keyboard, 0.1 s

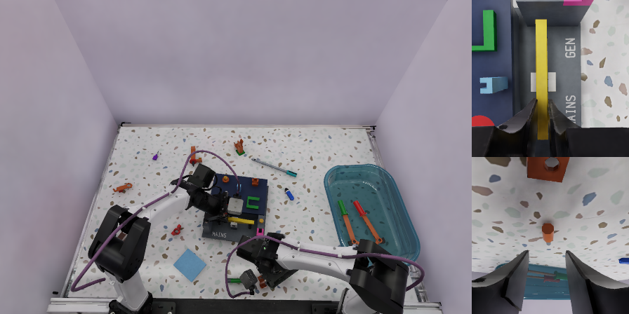R 152 945 244, 19 97 13, -54 0 84, 42. L -37 930 382, 71 70 -9, -14 1 -99, 12. Camera 996, -1 83 56, 100 1 0

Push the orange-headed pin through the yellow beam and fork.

R> x1 L> x12
